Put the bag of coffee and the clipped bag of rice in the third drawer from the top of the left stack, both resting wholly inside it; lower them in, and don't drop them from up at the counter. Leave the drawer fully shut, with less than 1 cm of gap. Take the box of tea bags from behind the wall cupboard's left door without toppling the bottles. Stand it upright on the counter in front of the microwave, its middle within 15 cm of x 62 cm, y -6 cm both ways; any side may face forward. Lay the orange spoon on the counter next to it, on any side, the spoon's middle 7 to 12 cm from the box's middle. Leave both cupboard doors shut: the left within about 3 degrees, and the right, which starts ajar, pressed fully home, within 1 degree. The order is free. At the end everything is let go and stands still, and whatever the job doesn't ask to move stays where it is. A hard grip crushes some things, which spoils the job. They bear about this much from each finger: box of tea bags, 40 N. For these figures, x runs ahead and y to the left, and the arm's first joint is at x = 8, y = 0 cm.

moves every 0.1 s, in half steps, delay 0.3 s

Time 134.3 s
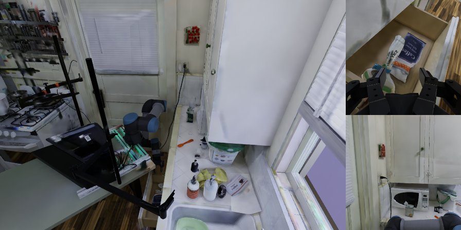C536 R465853516512567427409478464055

R334530559489520533475
R342554548489514531486
R353574535490508527486
R390584521491504521500
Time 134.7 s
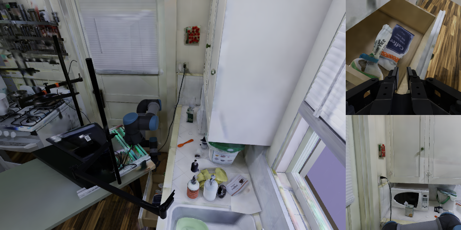C536 R451855522501566425410468471015

R424588509492500515500
R468570499495496507500
R499550494496494501500
R526530490497492495499
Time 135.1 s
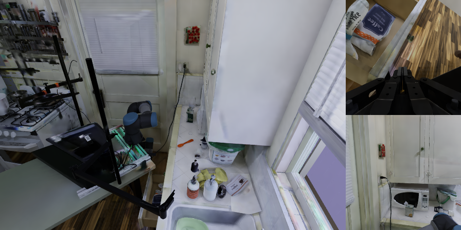C536 R434864527491563423413458476002

R542518486497490492499
R555510484497488490499
R563506483498486488499
R569504482496484485499
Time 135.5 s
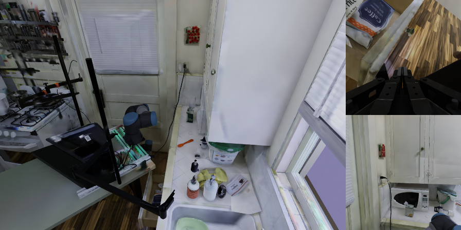C536 R434869527492562422414457474002

R573502482496484485499
R576502481496484485499
R576500481496484485499
R576500479496484485499
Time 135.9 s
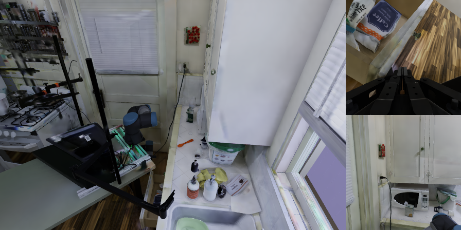C536 R442870525501561421413461469002

R576500479496484485499
R576500479494482483499
R576500479494482483499
R576500479496482483499
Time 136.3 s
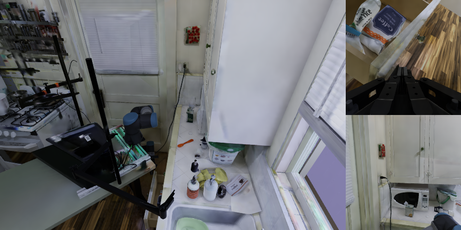C536 R451870523510560421413466464002

R576500479498480484499
R576500479501478482499
R574500478503476482499
R574500476505476482499
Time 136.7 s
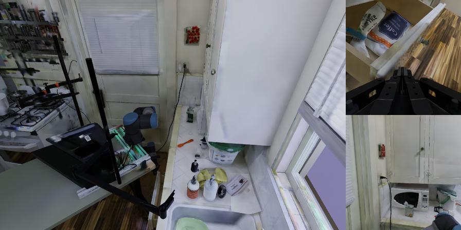C536 R459870522520558421414472458002

R574498476505476482499
R576498477505474482499
R576498477505474482499
R570496478505476482499
